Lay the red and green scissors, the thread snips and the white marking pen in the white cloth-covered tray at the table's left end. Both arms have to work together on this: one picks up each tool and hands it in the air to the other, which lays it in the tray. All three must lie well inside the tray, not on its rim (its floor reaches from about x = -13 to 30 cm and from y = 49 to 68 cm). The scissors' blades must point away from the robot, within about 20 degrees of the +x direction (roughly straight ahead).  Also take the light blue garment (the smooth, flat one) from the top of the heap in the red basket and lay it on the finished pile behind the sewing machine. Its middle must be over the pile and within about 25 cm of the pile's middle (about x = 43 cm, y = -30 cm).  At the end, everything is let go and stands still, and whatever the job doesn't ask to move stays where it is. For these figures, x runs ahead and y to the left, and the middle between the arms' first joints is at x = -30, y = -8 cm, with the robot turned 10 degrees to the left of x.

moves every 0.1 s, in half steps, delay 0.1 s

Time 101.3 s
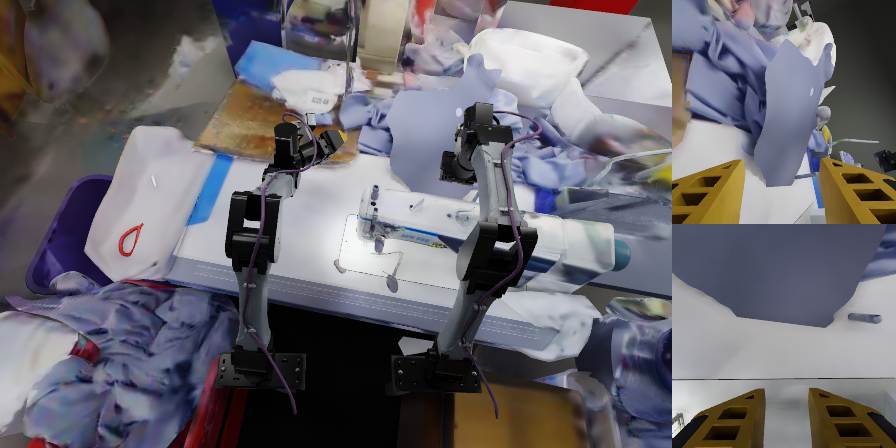C562 R581696391504596528598501481022 L509698424579519558538410477042

R509492500
R508494502
R504494502
hold
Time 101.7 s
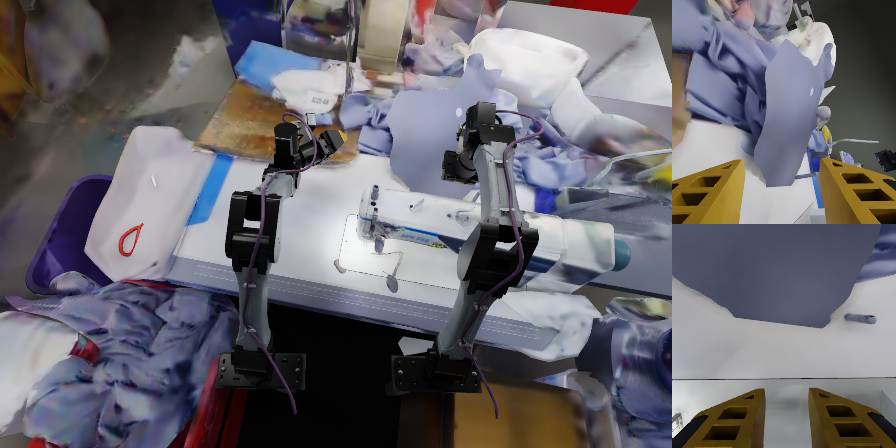C562 R582695391505596529598501481022 L509698424579519558538410477042

hold
hold
hold
hold
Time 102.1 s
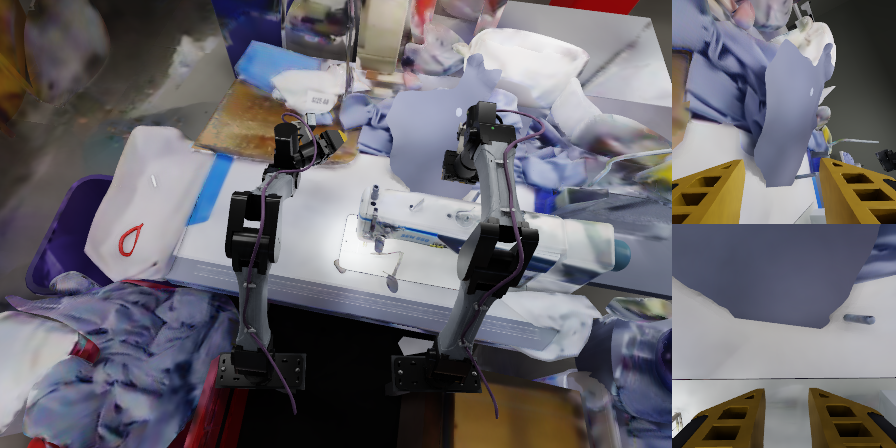C562 R582695391505596529598501482022 L509698424579519558538410477042

hold
hold
hold
hold
